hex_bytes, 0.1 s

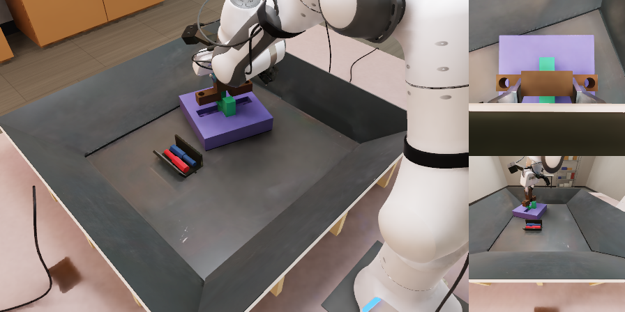R -27 629 939, -17 91 38, 91 0 42, 60. Camera 803, 0 72 70, 100 0 0

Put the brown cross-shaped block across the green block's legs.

7F07FC822800800800C1D
